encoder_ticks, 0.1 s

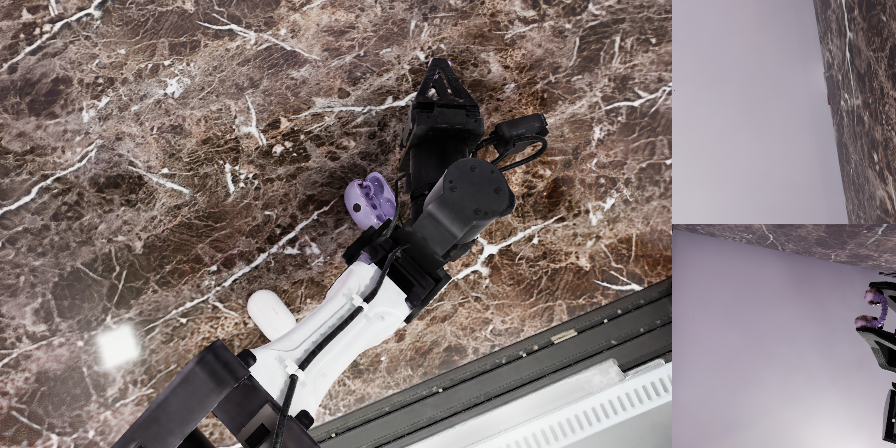R joints 9 117 97 -61 -73 88, 399 -206 215, -2 96 -29, -98 -8 -20, 22. L joints -67 132 85 36 -42 87, 339 -110 143, 90 -40 -16, -11 14 -98, 27. Camera 124 88 753, 17 -7 -98, -38 -93 0
2147,3381,3152,1359,1222,3050,22,1281,3552,3010,2455,1565,3040,27

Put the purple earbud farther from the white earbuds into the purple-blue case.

2147,3381,3152,1359,1222,3050,23,1297,3623,3108,2611,1546,3112,23
